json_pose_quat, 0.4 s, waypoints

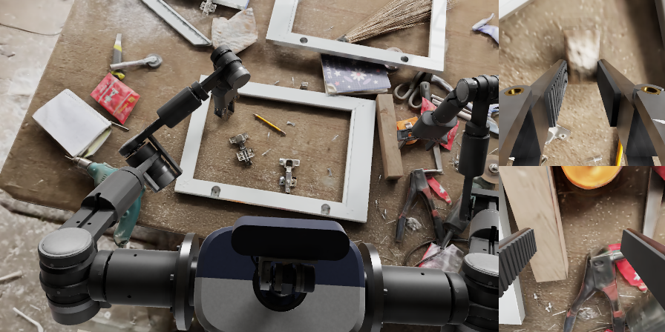R 450 -417 83, -4 0 -100, -1 -100 0, 75. L 556 156 26, 0 0 -100, 85 -52 0, 27. Camera -41 46 1296, 31 2 -95, 6 -100 0
{"right": {"position": [0.450, -0.417, 0.083], "rotation": [0.002, -1.000, 0.005, 0.018], "gripper": 0.075}, "left": {"position": [0.556, 0.156, 0.026], "rotation": [0.001, -0.872, -0.489, 0.001], "gripper": 0.027}}

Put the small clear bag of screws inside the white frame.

{"right": {"rotation": [0.002, -1.000, 0.006, 0.017]}, "left": {"position": [0.554, 0.157, 0.013], "rotation": [0.001, -0.874, -0.486, -0.001], "gripper": 0.050}}
